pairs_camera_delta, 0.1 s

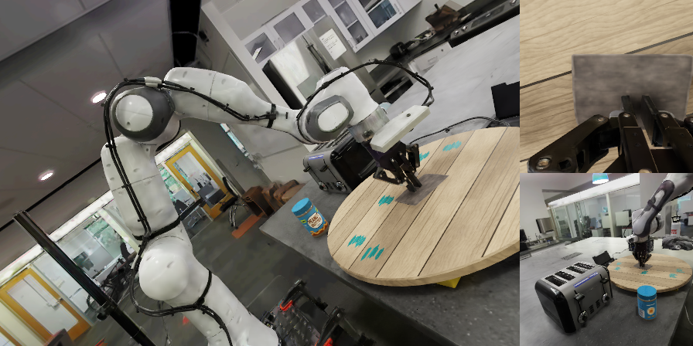R 384 30 674, 64 76 11, -76 64 -6, 15. Camera 432, -62 -77 -15

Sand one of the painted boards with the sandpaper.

position x=+21 y=-17 z=+10 rotation rx=+1.6 ry=+1.9 rz=+0.4 grip=-1
